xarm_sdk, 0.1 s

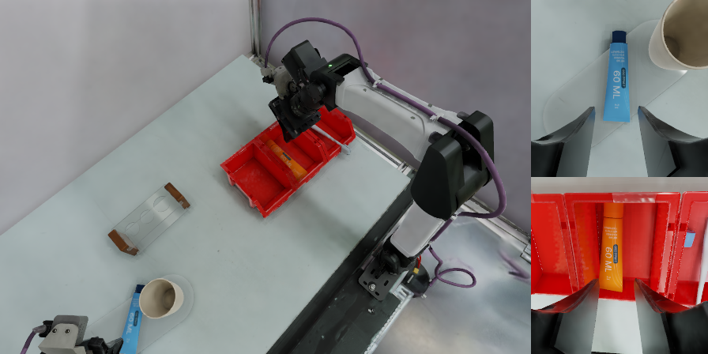R 391 -348 134, 41 9 -91, -6 -99 -12, 37. L 337 256 121, 48 -55 -69, -74 -67 2, 45. Camera 153 -18 764, 29 -28 -91, -72 -70 -1
right.set_servo_cartesian([390.5, -347.6, 133.5, -172.2, -23.7, -6.4])
right.set_gripper_position(360)
left.set_servo_cartesian([337.1, 256.0, 120.6, 178.4, -46.5, -46.7])
left.set_gripper_position(442)

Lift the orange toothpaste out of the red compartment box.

right.set_servo_cartesian([391.2, -347.5, 128.2, -171.5, -23.0, -6.9])
right.set_gripper_position(358)
left.set_servo_cartesian([337.5, 256.0, 120.5, 178.4, -46.6, -46.8])
left.set_gripper_position(453)
